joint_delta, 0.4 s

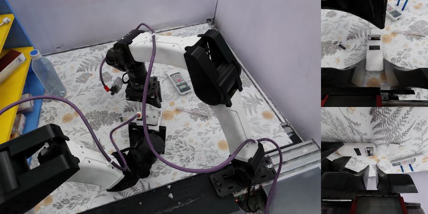R joints 35 123 101 -75 4 -29, 306 -124 70, -5 -13 -99, 90 -43 1, 20. L joints -74 113 44 38 -44 -23, 223 -74 22, 84 -39 -37, -42 -91 1, 55. Camera -137 3 702, 55 -17 -82, -31 -95 0

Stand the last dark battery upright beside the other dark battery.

R532541546491498495499 L500500500500500500485
